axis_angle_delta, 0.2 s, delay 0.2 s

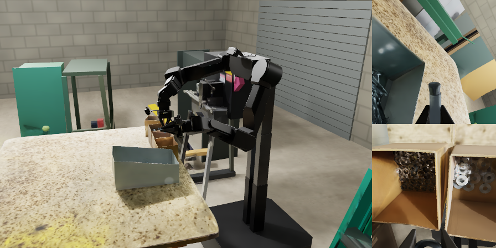R 506 38 176, 4 21 -98, -12 -97 -22, 21. L 581 255 248, 92 -35 -15, -9 -59 80, 8. Camera 988 1687 817, -32 -88 -34, -94 34 0

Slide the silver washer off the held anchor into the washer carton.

right position: 0.1 -6.3 -6.9; rotation: -0.99 0.17 0.02 11.6; gripper: 0.0
left position: -1.0 -2.2 0.1; rotation: 0.91 -0.37 -0.21 38.0; gripper: 0.0
